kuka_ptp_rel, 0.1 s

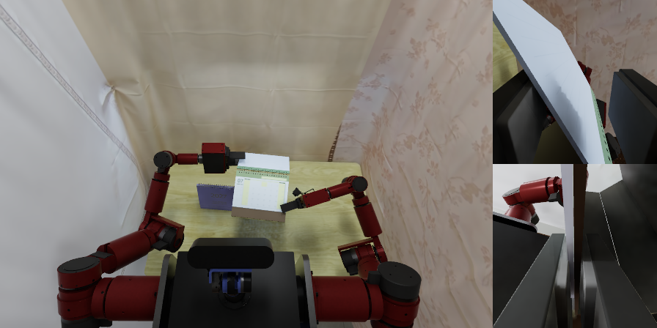R joints 138 -81 67 75 -75 88 6, 304 -155 315, -26 95 -16, 38 -5 -92, 4. L joints -128 -113 102 -80 -64 75 -34, 495 -2 342, 4 -100 -7, -2 -7 100, 35. Camera -97 -36 1229, 54 1 -84, 0 -100 -1

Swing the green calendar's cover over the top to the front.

R: GRIP(0.0)
L: PTP_REL {A1 0.25, A2 -0.11, A3 0.17, A4 -0.89, A5 0.13, A6 -0.68, A7 2.54}
L: GRIP(31.4)
